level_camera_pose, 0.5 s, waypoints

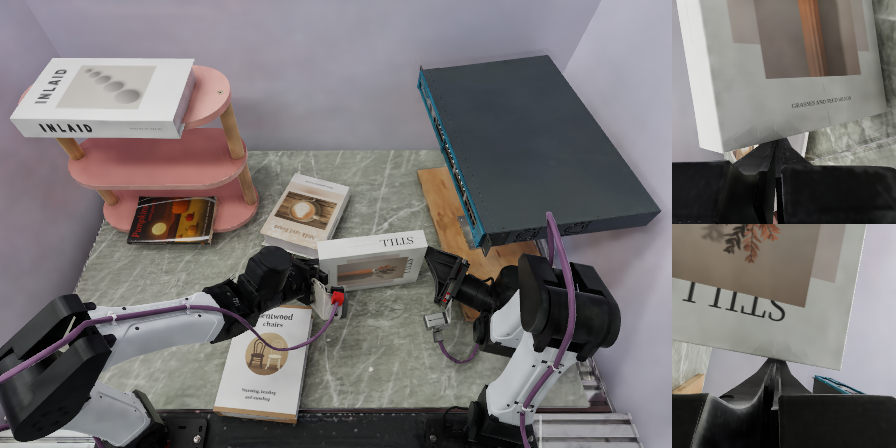R 187 729 426, -85 5 52, -17 -97 -19, 0. L -46 730 403, 67 48 56, -6 79 -60, 0. Camera 844, -1 82 57, 100 1 0
R547682356415505552483403481000 L489682351567548556494579440000

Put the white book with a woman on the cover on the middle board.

R550682357416505554482403481000 L486682350569547555494580440000
